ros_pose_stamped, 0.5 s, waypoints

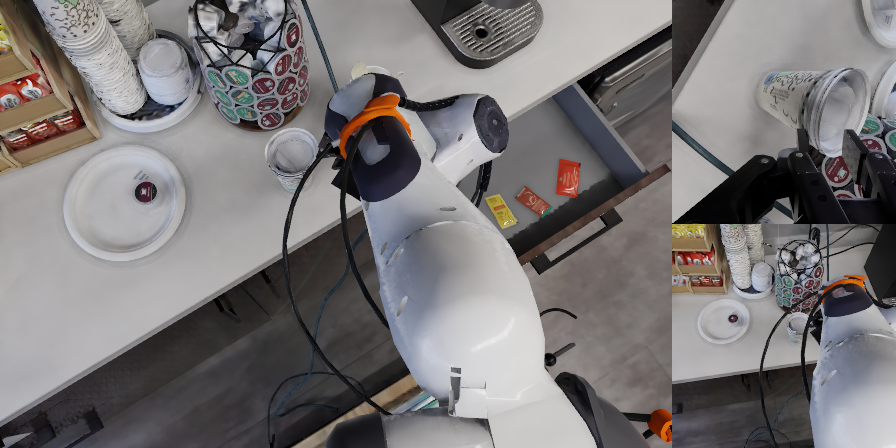R 480 -144 182, 44 38 -81, 65 48 59, 31. Camera 163 25 1086, 23 -13 -96, -49 -87 0
pose: {position: {x: 0.4796, y: -0.1444, z: 0.1817}, orientation: {x: 0.421, y: 0.853, z: 0.284, w: 0.120}}
gripper: {position: 0.0306}

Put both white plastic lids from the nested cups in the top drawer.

pose: {position: {x: 0.4863, y: -0.1253, z: 0.1588}, orientation: {x: 0.486, y: 0.825, z: 0.260, w: 0.126}}
gripper: {position: 0.0314}
